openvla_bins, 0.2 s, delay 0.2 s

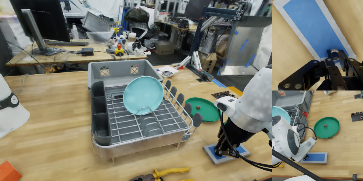R 308 224 489, -6 80 60, -33 55 -77, 18. Camera 480, 5 -81 -58

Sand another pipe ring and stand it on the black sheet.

142 126 132 128 128 128 1
